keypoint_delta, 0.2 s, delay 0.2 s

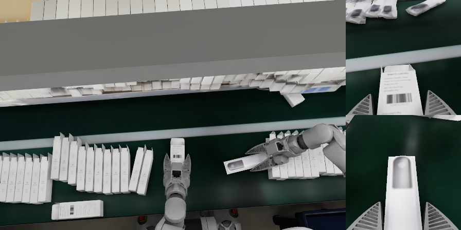R 312 1292 266, -60 79 -12, -20 0 98, 63. L -1 1289 284, 3 64 76, 100 0 -4, 80. Camera 1313, -1 94 35, 100 2 0

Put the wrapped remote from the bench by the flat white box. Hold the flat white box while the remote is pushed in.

R501499501494501523504501478 L500501500490500501508500499
